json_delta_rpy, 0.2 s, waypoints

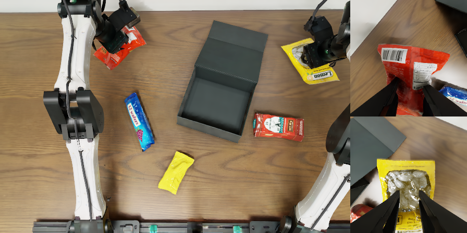R 499 -346 117, 35 14 -93, 38 -93 1, 34. L 549 214 123, 26 -30 -92, -76 -65 0, 31. Camera 32 31 899, 34 2 -94, 1 -100 -2

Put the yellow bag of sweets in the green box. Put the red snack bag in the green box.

{"right": {"position": {"x": 1.3, "y": 3.5, "z": 1.1}, "rotation": {"roll": 0.8, "pitch": -0.6, "yaw": 0.5}, "grip": 0.30}, "left": {"position": {"x": -1.0, "y": -0.5, "z": -3.8}, "rotation": {"roll": -0.1, "pitch": 0.5, "yaw": -0.2}, "grip": 0.27}}
